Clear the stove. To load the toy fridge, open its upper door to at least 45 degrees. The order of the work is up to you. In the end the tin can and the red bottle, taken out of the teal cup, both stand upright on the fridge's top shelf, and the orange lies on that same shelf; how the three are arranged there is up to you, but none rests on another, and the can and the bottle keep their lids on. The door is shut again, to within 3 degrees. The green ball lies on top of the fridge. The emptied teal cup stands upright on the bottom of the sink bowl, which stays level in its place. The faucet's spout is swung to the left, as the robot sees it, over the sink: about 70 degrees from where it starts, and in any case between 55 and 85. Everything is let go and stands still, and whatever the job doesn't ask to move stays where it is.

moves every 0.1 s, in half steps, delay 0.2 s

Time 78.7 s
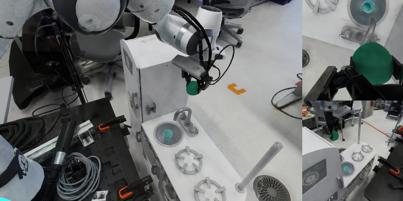C546 R549643408500600499431500572056e468522341

R388338572495466504490
R379350576494462502490
R361380578494460502490
R348408579494458500490
R348452579494462500490
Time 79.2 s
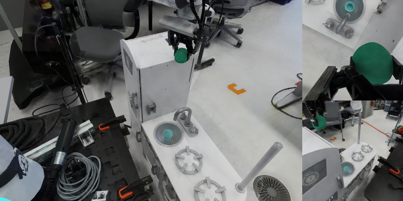C546 R533613426498600499418499558056e457509342

R353488575494466500490
R378532567494476500490
R403562560496486500490
R435570548496494500490
R456570542
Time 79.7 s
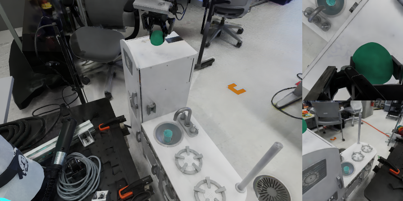C546 R509605443498600498408499540056e449505347

R476552528
R490534519
R498512511
R498498507
R498492505
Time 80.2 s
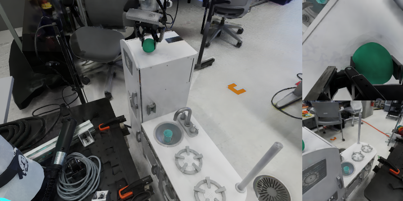C546 R500618450497600496407499537056e449511353

R498492505
R495494504
R494494502
R493496503
R493496503
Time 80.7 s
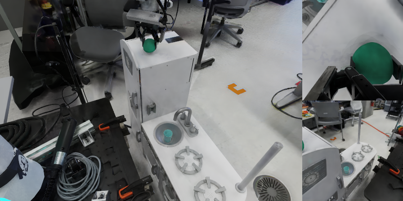C546 R501619451498600497407499537056e449512353

R494496502
R497496499
R499496498
R501496497
R501496497
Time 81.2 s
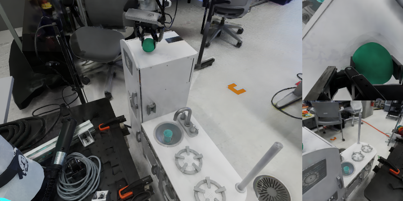C546 R500618451499600496407500538056e449512353

R500496496
R500498496
R500498496
R500498496
R500500496
R500500496
R499500496
R499500496
R499500496
R499500496
R499500496
R497500497
R497504497
R497506497
R497506497500500500531
R499504498500500500531
R500502500502500499531
R501500502502500499524
R501500502502500499516
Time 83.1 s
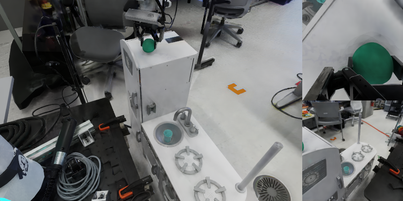C546 R500619451498600496407500538067e449511353

R501500502502500499507
hold
hold
hold
hold
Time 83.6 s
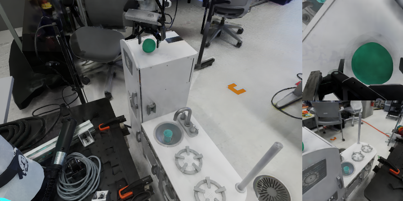C546 R500619451499600496407500538087e449511353

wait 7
R500488500
R500476500
R497452499
R496430495
R488400485
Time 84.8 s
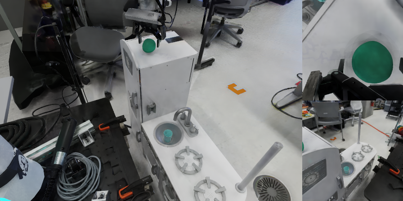C546 R500617451499600497407500538087e448510352

R483380478
R480380475
R476388477498500505500
R476420481498500507500
R477448485499498509500
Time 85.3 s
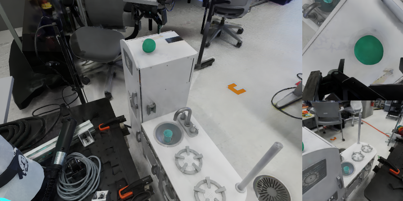C546 R501599449502600497408503538087e445503348

R481478490499498509500
R485496493499498509500
R485504495499498509500
R486504497499498509500
R487500499499498509500
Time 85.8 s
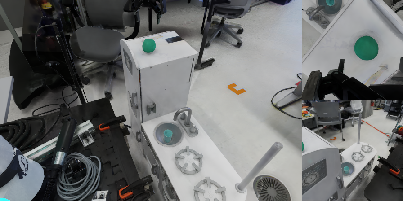C546 R499590448503600497408504538087e442499345

R487498500501498508500
R490498502501498508500
R494496502
R498496501
R501496504
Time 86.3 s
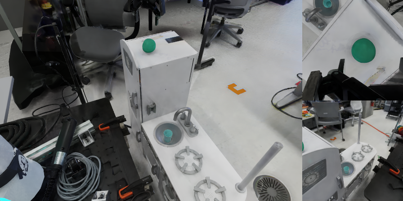C546 R498591447499600497407501538087e442499345

R501496504
R501498504
R501500504
hold
R501502504
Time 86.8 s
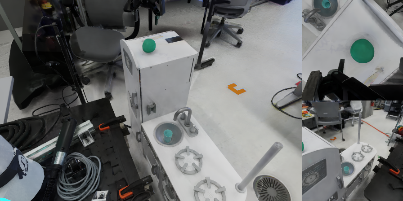C546 R497590447498600497407500537087e443499345

R501504504
R501504502
R501504502
R501504502
R501504502
R501504502
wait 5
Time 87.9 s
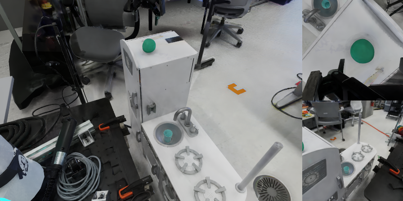C546 R498590447498600497407500537087e443499345

R512504491499500498465
R521508481499498498465
R553522452501496497467
R583534426501492497477
R611548396503490497486
R625558378505488496495
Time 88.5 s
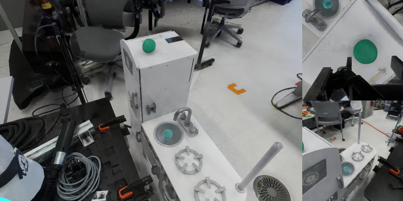C546 R499591446498600497407499537066e443500345

R622576375505484496500
R612590379506482498500
R598610392504478499500
R589626407504474499500
R580642418503472497500
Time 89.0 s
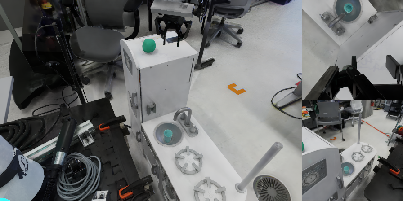C546 R525603424499600498404499529052e452501338

R577650426503470497500
R573658432502466495500
R574660436500464494500
R574662440500464494500
R578662447500464494500
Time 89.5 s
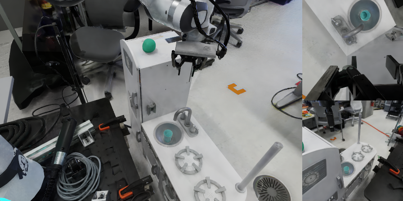C546 R540630408497600501401497512052e464511335

R582664450500464494500
R584666451500464494500
R580668457500468494500
R576670465501470491500
R561656479501478491500
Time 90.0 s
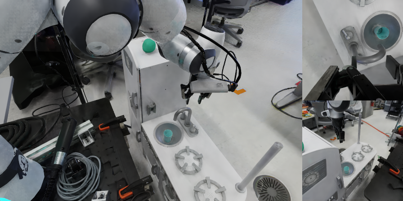C546 R550658397496600500400496494052e474528334

R545640494501484491500
R534604504499490492500
R529570508499492492500
R526536512498494490500
R523512510498494490500
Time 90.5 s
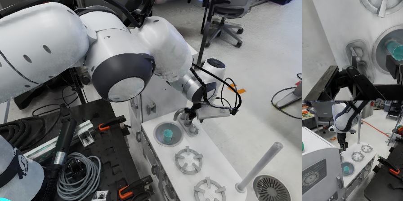C546 R557688391496600501402496483052e481553334

R519500510496494491500
R515496507497494493500
R511498502497494493500
R508500499495494493500
R506502500496496495500
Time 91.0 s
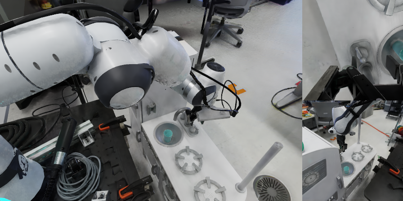C546 R559690392498600502402498482052e480558335

R504502500
R504502500
R504502499
hold
hold
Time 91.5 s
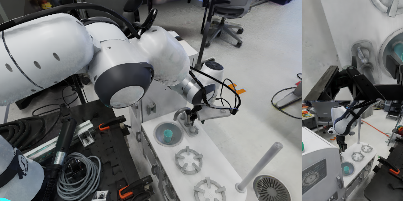C546 R559691392499600500402499480052e480558335

hold
hold
hold
R500512500
R500524500
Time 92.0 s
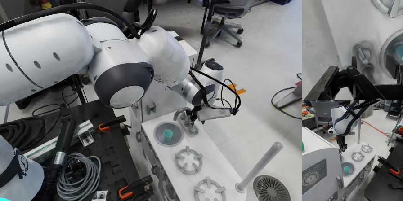C546 R560691392500600500402500480052e480559336

R502552499
R504576500
R504578500
R505572502
R508552503
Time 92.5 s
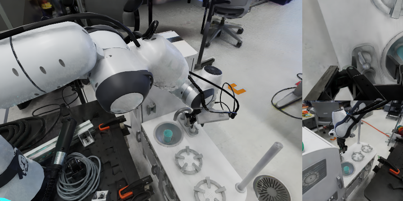C546 R560697392500600500402500481052e480564336

R510534505
R510516503
R506504500
hold
R500496496499494503500
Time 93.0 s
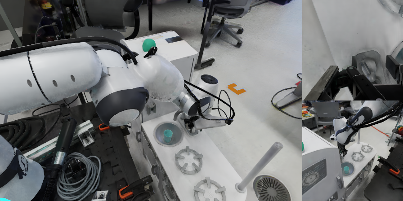C546 R560706392501600500402501482052e477575336

R499496496500494504460
R496498495500494504460
R497498497500496504460
R497500499501498502468
R496500501501500502477
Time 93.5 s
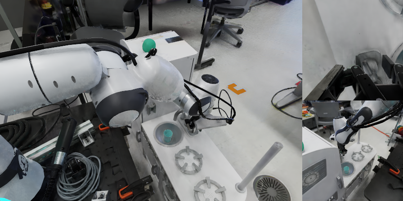C546 R561706392501600500402501481040e477576337

R496502501501500502486
R496502501501502502495
hold
hold
hold
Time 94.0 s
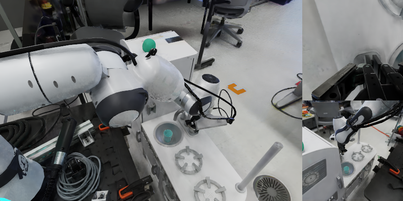C546 R561706392500600499402500480009e477576337

hold
hold
hold
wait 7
R499500503502500499535
R499500503502500499535
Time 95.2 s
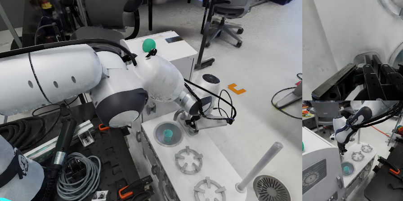C546 R561706392500600499402500480009e477576337

R499500503502500499534
R501498502502500499525
R503484503502500499516
R501472502500500500508
R499442498500500500540
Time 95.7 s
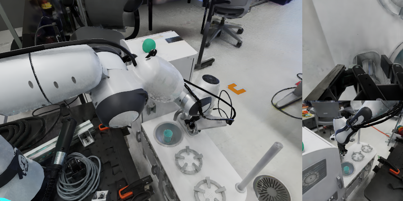C546 R560706392500600500402500481040e477576336

R498412494500500500540
R491380486499500503540e520346497
R482356475497500503532e517320489
R475358462495500504523
R470368454493498505515
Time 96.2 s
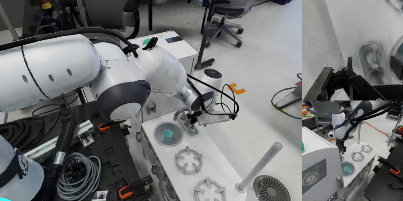C546 R563697395502600503402502481068e478569336

R466400451493498505506
R465430453493500505500
R466458460495500504500
R468476467495500504500
R473486474
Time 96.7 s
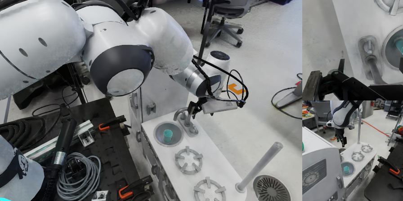C546 R564679393502600502402502480087e480550335

R479488478
R484486480
R486484480
R487486482
R484492485
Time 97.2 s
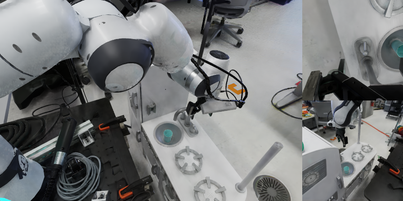C546 R562677391501600501402501480087e480546334

R483502489
R485508495
R491510499
R498508501
R503504503
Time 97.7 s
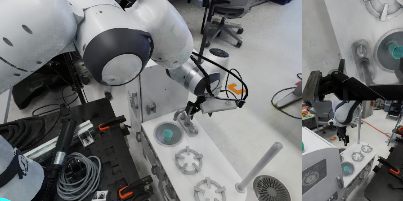C546 R560675389500600500402500480087e479542334

R508502503
R508500503
R506500504
R506500504
R505502502
R505502502
R505502502
R503502503
R503504501
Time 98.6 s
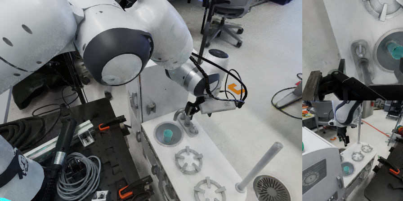C546 R559675389500600500402500481087e479542334

R501506502
R500506500
R500506500
hold
hold
hold
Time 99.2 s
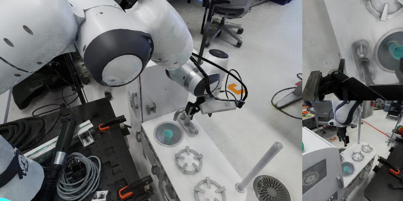C546 R560676389500600500402500481087e479543334

hold
hold
hold
hold
hold
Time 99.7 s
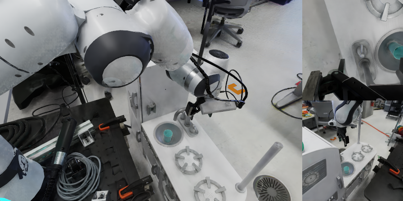C546 R560676389500600500402500481087e480543334

hold
hold
hold
hold
hold
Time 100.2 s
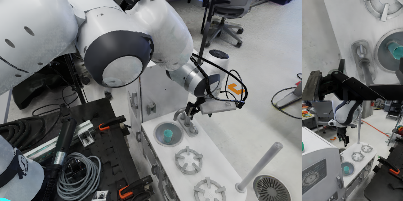C546 R560676389500600500402500481087e480543334

hold
hold
hold
hold
hold
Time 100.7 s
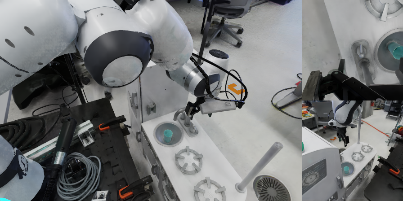C546 R560676389500600500402500481087e479543334

done
